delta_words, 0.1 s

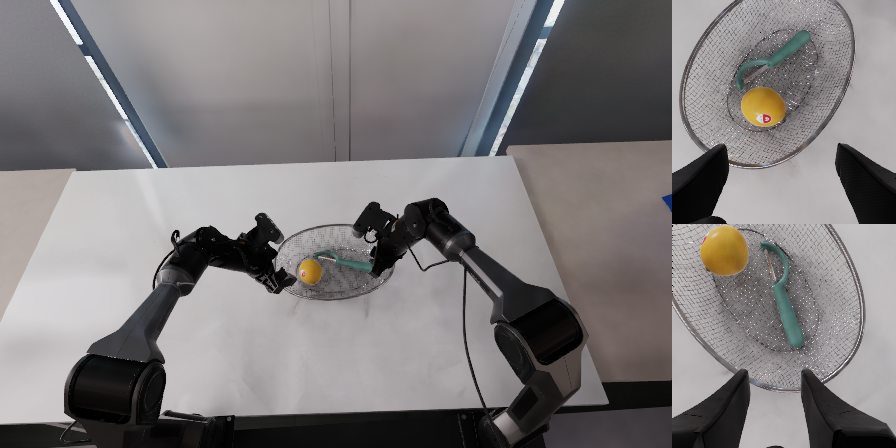R 78 758 435, -30 93 20, 51 -2 86, 37. L -139 751 400, 50 83 25, 56 -9 -82, 79. Camera 923, -2 83 56, 100 2 0

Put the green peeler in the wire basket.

R right 1 up 1 tipaway 0 open 1 L left 6 up 5 near 5 tipaway 1 ccw 2 open 1
